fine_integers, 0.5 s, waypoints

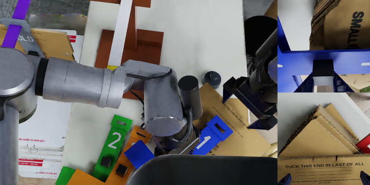R 351 -236 144, -5 7 -100, -75 -66 0, 94. L 212 -77 159, -25 -25 -94, 66 -75 3, 26. Camera 121 38 891, 36 1 -93, 3 -100 0
35081,-23568,14357,-28235,12805,1198,9383,21245,-7746,15853,27603,10413,-4909,2588

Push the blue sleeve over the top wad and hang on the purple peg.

35070,-23540,14407,-28175,12693,1233,9497,21445,-7741,15253,27599,10474,-4829,908
